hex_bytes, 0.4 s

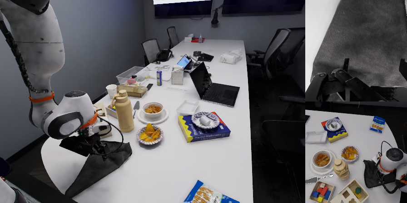R -291 578 474, -1 100 0, -91 -1 41, 80. Camera 620, -3 52 86, 100 6 0

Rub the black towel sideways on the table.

7FD7FD836800800800154
